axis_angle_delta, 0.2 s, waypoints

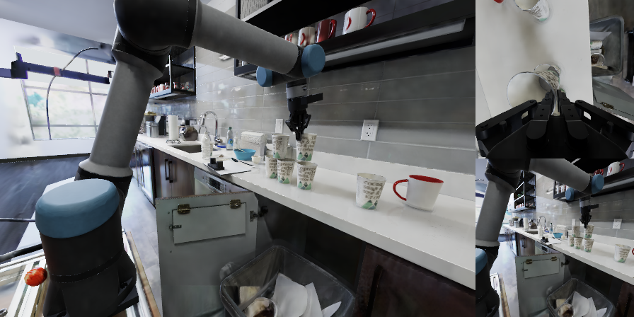R 697 -16 238, 23 -3 -97, -96 13 -24, 7. Camera 26 -426 293, 63 75 -21, 77 -63 3

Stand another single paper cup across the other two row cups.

position: 1.2 4.5 -0.3; rotation: 0.31 -0.94 -0.15 0.1; gripper: 0.7
